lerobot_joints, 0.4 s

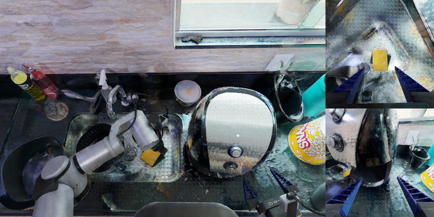R joints 64 -46 -13 -138 5 -16 -46, 249 -310 290, 93 29 -25, 30 -96 1, 103. L joints -59 32 -51 -88 52 87 66, 409 63 135, 16 -10 -98, -59 -81 -1, 91. Camera 139 -2 1027, 45 2 -89, 0 -100 -3
{"right_j1.pos": 64.1, "right_j2.pos": -45.7, "right_j3.pos": -13.2, "right_j4.pos": -138.1, "right_j5.pos": 5.3, "right_j6.pos": -16.2, "right_j7.pos": -46.1, "right_grip.pos": 100, "left_j1.pos": -58.5, "left_j2.pos": 31.8, "left_j3.pos": -50.7, "left_j4.pos": -88.2, "left_j5.pos": 51.9, "left_j6.pos": 86.9, "left_j7.pos": 66.5, "left_grip.pos": 88}

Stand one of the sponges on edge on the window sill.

{"right_j1.pos": 64.1, "right_j2.pos": -45.7, "right_j3.pos": -13.2, "right_j4.pos": -138.1, "right_j5.pos": 5.3, "right_j6.pos": -16.2, "right_j7.pos": -46.1, "right_grip.pos": 100, "left_j1.pos": -58.0, "left_j2.pos": 30.5, "left_j3.pos": -51.1, "left_j4.pos": -84.9, "left_j5.pos": 51.6, "left_j6.pos": 85.5, "left_j7.pos": 66.7, "left_grip.pos": 88}
